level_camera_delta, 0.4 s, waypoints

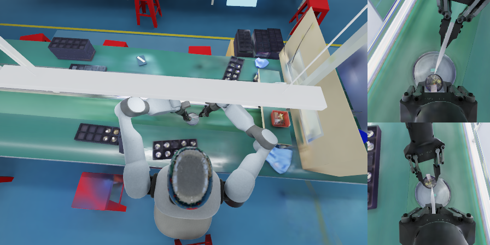R 133 1155 579, -45 89 4, 9 0 100, 9. L 51 1199 579, 36 93 10, 27 0 -96, 41. Camera 1237, 1 91 41, 100 -1 0

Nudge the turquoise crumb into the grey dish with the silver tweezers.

R502499501500500500491 L500500500500500500487
